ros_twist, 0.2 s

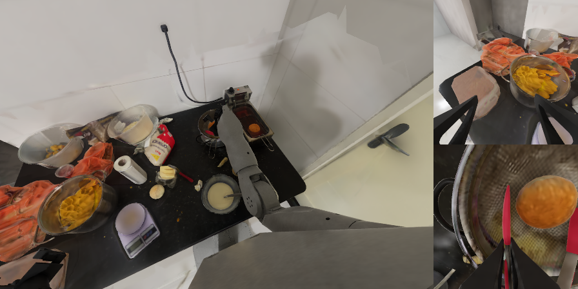R 692 -148 110, 17 13 -98, 57 -82 -1, 10. L 292 588 285, 64 64 -42, 71 -71 0, 89. Base. Head -20 58. Camera 178 36 834, 51 -19 -84, -34 -94 0

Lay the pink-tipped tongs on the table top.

right_twist: {linear: {x: -0.029, y: 0.037, z: 0.048}, angular: {x: 0.10, y: 0.08, z: 0.05}}
right_gripper: {position: 0.000}
left_twist: {linear: {x: 0.000, y: 0.000, z: 0.000}, angular: {x: 0.00, y: 0.00, z: 0.00}}
left_gripper: {position: 0.089}
cmd_vel: {linear: {x: 0.000, y: 0.000}, angular: {z: 0.00}}
head: {pan: 0.00, tilt: 0.00}
